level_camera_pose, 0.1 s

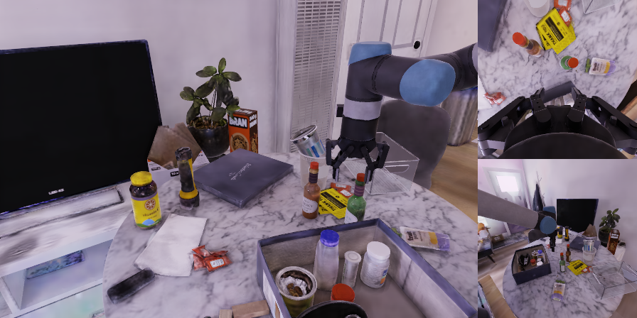R 261 372 640, 1 100 0, 98 -1 -21, 60. Camera 582, -1 44 90, 100 3 0
R565593410501600500598499479060

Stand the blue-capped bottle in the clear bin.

R548600383501600500598499480060
